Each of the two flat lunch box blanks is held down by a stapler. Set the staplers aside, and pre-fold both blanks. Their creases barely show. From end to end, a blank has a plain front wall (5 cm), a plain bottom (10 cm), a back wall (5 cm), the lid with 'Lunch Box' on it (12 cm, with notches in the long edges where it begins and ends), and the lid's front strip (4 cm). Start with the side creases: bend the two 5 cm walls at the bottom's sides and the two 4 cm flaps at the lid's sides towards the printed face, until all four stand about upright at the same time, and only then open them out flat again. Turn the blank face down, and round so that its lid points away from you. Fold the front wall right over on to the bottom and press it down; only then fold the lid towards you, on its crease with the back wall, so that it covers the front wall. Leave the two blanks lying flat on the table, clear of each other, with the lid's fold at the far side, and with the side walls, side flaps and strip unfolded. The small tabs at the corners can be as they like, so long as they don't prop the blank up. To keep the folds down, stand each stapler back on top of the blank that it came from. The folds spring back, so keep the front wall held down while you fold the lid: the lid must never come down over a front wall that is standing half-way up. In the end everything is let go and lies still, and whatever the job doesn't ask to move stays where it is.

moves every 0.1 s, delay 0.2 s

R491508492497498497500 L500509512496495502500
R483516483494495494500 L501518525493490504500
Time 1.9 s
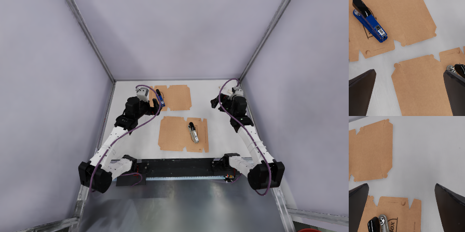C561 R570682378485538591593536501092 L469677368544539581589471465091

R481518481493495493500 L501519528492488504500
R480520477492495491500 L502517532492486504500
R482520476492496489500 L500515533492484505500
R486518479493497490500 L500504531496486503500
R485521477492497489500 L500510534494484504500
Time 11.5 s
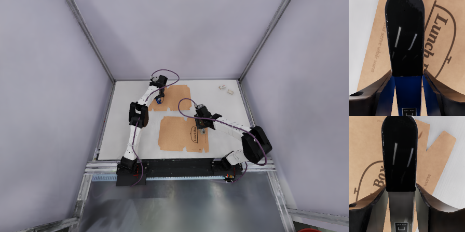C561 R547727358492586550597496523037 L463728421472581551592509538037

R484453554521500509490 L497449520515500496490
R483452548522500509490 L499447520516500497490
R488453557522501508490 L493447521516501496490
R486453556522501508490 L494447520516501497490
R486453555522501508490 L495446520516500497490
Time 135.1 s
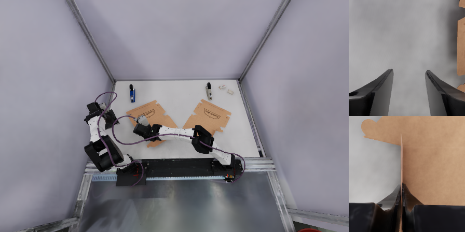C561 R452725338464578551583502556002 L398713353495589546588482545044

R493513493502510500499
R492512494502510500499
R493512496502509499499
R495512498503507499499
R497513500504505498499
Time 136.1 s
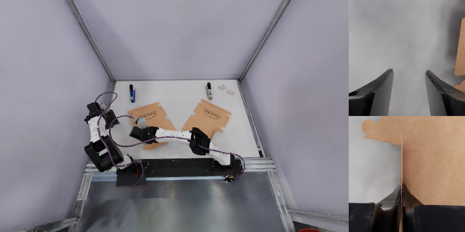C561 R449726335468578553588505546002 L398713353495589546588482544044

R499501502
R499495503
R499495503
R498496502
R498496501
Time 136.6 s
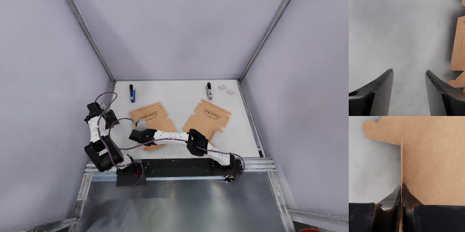C561 R449729335471578556590501545002 L398713353495589546588482544044

R498496501
R498496501
R498496501
R499496501
R499497501
R500497501
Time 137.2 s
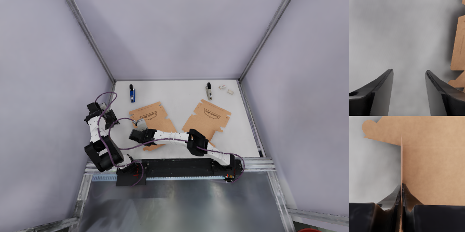C561 R449729335471577556590502544002 L398713353495589546588482544044

R501497500
R501497500
R501498500
R501498500
R501498500
R501497500
R501497500
R500498500
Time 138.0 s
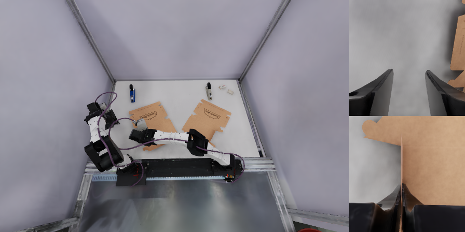C561 R448729335470577556590502544002 L398713353495589546588482544044

R501499500
hold
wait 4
L503504504503500494500
L507507507506500487500
L509510510509501481500
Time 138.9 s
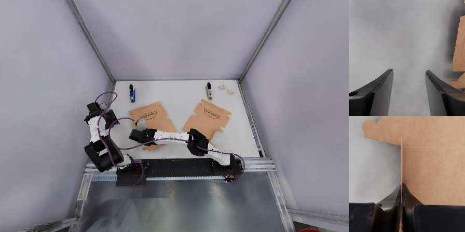C561 R449728335470577556590502544002 L398713353495589546588482544044

L510511511510500478500
L510509513512500476500
L512506515513501476500
L513505516514501476500
L512505516514501476500
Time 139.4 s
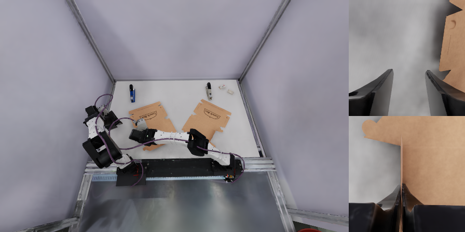C561 R449728335470577556590502544002 L402718355515584552581460542044

L513504515514501475500
L512503515514501475500
L512502515514501477500
L511501513513501480500
L509499512512501483500
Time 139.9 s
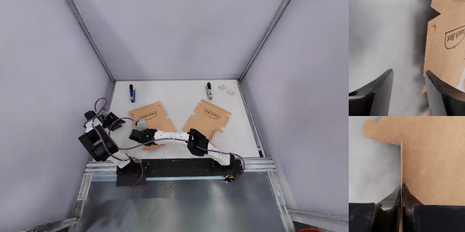C561 R449728335470577556590502544002 L407722359537570561566434536044

L507498510509500489500
L506498509507500493500
L505498507505500496500
L506499507504500497500
L505500506503500498500
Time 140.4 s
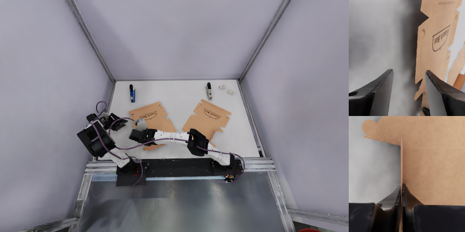C561 R449728335470577556590502544002 L410725362546559567555422531044

L506500504503501498500
L503499503502501498500
L501498502
L501498501
L502498501
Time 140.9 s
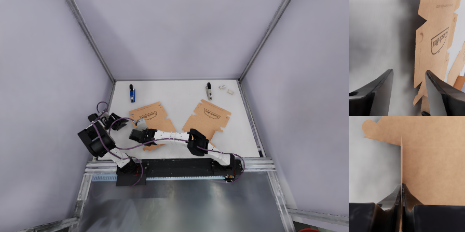C561 R449728335470577556590502545002 L411725363546557568554421530044

L501498501
L501498501
hold
hold
hold
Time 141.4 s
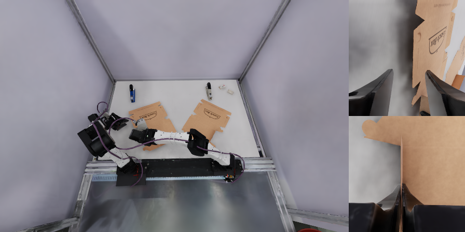C561 R449728335470577556590502545002 L412725363548556568553420529044

hold
hold
L506506504
L514511508
L519513510
L521513510
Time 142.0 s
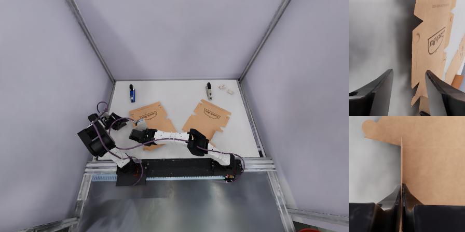C561 R449728335470577556589502545002 L412725364548555568553420528044

L515509511
L512506511500497503500
L509505509499496503492
L507503508499496504492
L501500506499496504475
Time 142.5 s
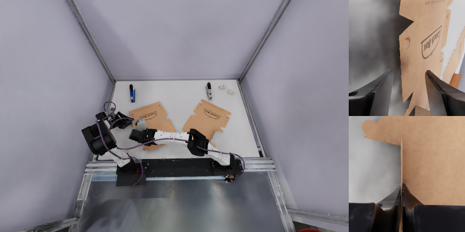C561 R449728335470577556589502545002 L421727367552553567551418526043

L498497505500496505481
L496497503500497505470
L497497502500497505482
R500494500 L498492503500498505490
R502489501 L499486503500498505500
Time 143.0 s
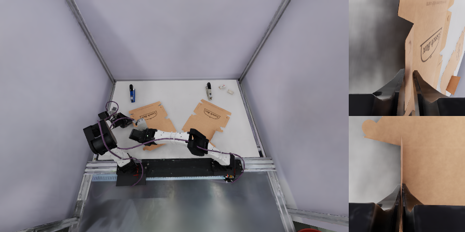C561 R449728335470577556590502544002 L423728369551554567550418528006

R502483501 L500481503501498505500
R503478501 L500476503500498504500
R503475502 L500474504500498503499
R503474502 L500474505500498503499
R502487501 L499488503500498503499
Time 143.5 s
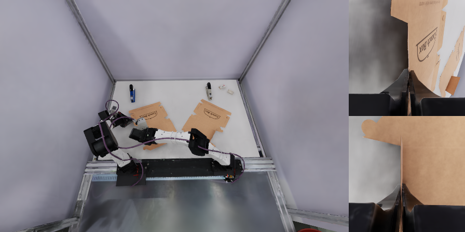C561 R449725335470577556590502544002 L424724369550554568551419527002

R500500499 L497501501499498503499
R498512498 L495513500499498503499
R497519497 L493520499499498503499
R496524497 L493525499499498503499
R495524497 L493524499500498504499
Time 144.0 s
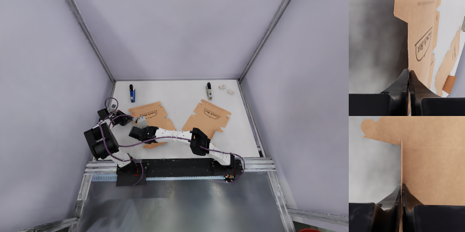C561 R450723336470577556590503544002 L425721370550554568551418527002

R493522498 L493519500501499505499
R493519498 L493513501502499505499
R492519498 L492512501502499505499
R492522498 L492512501502499505499
R491523498 L491513500502499505499
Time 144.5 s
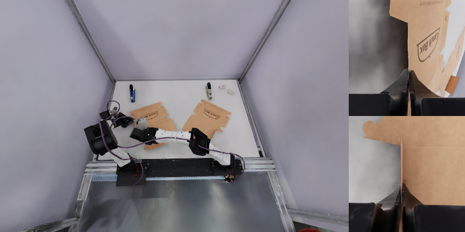C561 R451726336471578556590502544002 L425728369551554567550418529002

R491525498 L491514500502499505499
R491526498 L491514500502498505499
R492525497 L492511500502498505499
R492523497 L492508500501498505499
R493521497 L492505500501498505499
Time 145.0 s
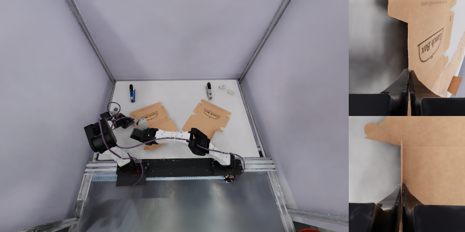C561 R450728336470577556590503544002 L425731369551554567550418528002

R493520497 L492505500500498505499
R493520497 L492505500500498504499
R493520497 L492505500500498504499
R494518497 L494505500500498504499
R497515497 L496504499
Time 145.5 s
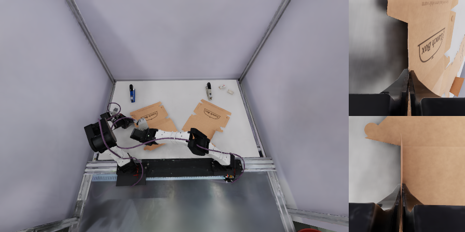C561 R450729336470577556590503544002 L424731369551554567551418527002

R500508497 L499503499
hold
hold
hold
R500499499500500499520 L500499501499499499522
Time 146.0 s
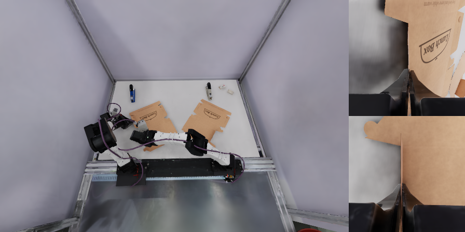C561 R448734335470577556589503545002 L423733369548555568554420526001

R500499499500500499520 L500499502499499499522
R501486499499500499538 L490491497500500500526
R502471502500500499522 L481484492501501500509
R503448504500501500523 L472469487501502501516
R504434504500501499509 L470454486503504501511
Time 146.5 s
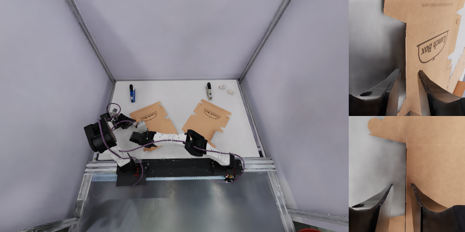C561 R447734334470577556589502545033 L422733368547556568552420530027

R508431503500501498506 L482440487504506501518
R512436502499500496500 L495433488504508499511
R531469507496500497500 L518450481500508503509
R547499514492499498500 L533469475496507507500
R553514516490499498500 L537485473494506509500
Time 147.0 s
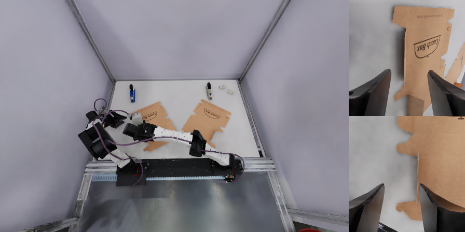C561 R442707335462573557589511545049 L409718366542558570554422532050

R538491526490499512500 L538495472492504512500
R520469534493499525500 L535501473490502515500
R517467526494497524500 L529504475490501513500
R519470523493496524500 L529502475490500515500
R518475523493495524500 L526502474490499517500
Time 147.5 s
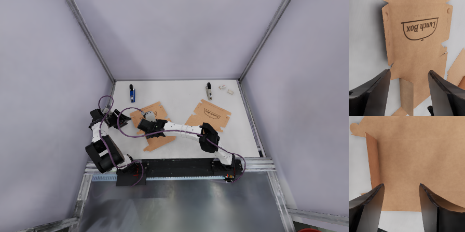C561 R463717340469582548591510541049 L420712358536566565566432532051

R519483518493494521500 L525505475489499515500
R522483518493494520500 L526504473489498516506
R523480522493494522500 L523505473489497517506
R521479519495494521500 L521507473489497516505
R525479520494494521500 L521505472489497517500
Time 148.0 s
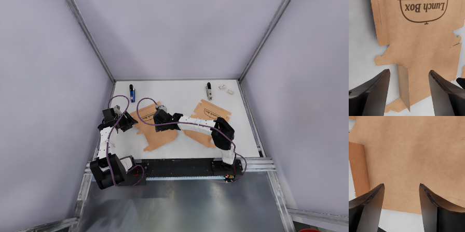C561 R474717348455580540587531537049 L432711352524577560578448536054

R525479519495493522500 L519505472489495519500
R522480515495492520500 L516505474489495518500
R525481514495492521500 L513505476491495517500
R526480517495493522500 L507504480493493517500
R524481513496493520500 L504501486495494515500
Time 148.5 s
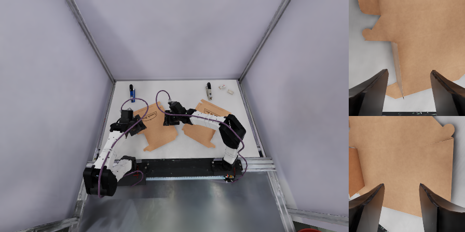C561 R487718357442575532581549531049 L445713342510586550587468538057

R521486512498493518500 L501508491497496511500
R517490509499492517500 L494517497499495507500
R510498503501491514495 L492523499500496505500
R506503500502492511495 L494526499500499504500
R502507499504493508500 L497520502501500503500
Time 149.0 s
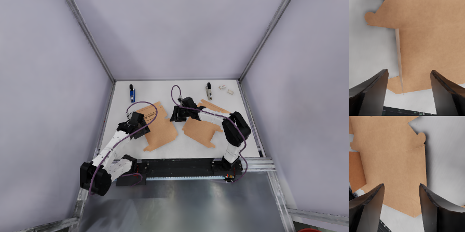C561 R497719364431568526573564525049 L448717338498589545588480543057

R501506499503494506500 L498511505502501503500
R502508498503495505500 L499509505502501502495
R503506499503495505500 L498508504502501503495
R504506499503495505500 L498510502501501503500
R504507500502496504500 L498510501501501503500
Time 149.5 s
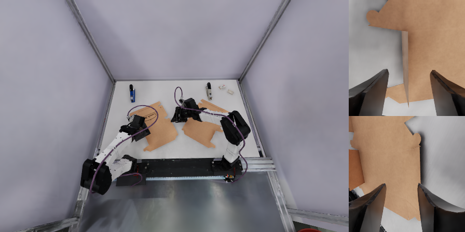C561 R498723364428564525569567527045 L447724337496590544587481545055

R503507499502496504500 L497510502501501503500
R504507499502496504500 L497509502
R504506499502496503500 L498508502501502502500
R504503499502496503500 L498505502501502502500
R504499499502496503500 L498503501501502502500
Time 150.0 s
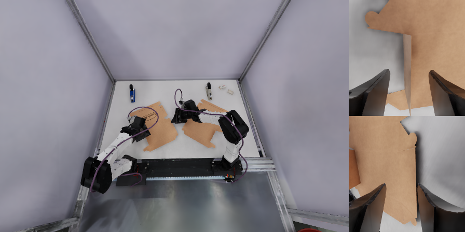C561 R497727364427564525568568528045 L447728337496589545587482545053

R504498499502496504500 L499501501500502503500
R504498499501496503500 L499501500500502503500
R504498498501496503500 L498501499499502503500
R504498498501497503500 L497500500500502503500
R502498497501497502500 L497500500
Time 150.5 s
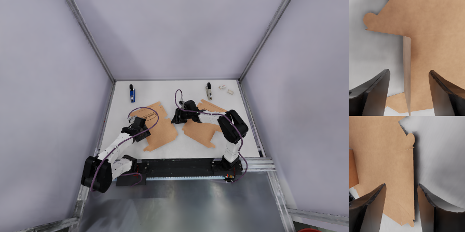C561 R498727364426563524567568529045 L447729338496589545587481545053

R500497498
R498495501
R499495502
R499496502
R499496503
